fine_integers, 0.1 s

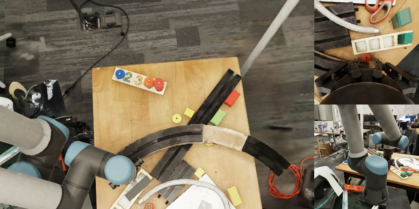R 309 -40 43, 0 0 -100, -87 -49 0, 48. Camera 394 -101 1181, 6 25 -97, 98 -22 0
30874,-4041,4349,-27081,15900,-45,4806

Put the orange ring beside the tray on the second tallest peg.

30866,-4039,2682,-27068,15917,-32,4804
